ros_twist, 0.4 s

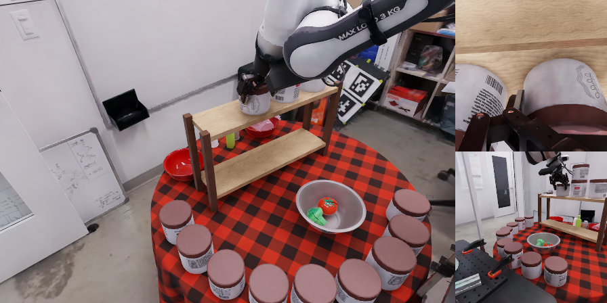R 765 -35 341, 37 -12 -92, 30 95 0, 88. Camera 294 493 720, 59 -50 -63, -68 -73 -5

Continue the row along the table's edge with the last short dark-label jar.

twist: {linear: {x: 0.000, y: 0.001, z: 0.000}, angular: {x: 0.00, y: 0.00, z: 0.00}}
gripper: {position: 0.088}
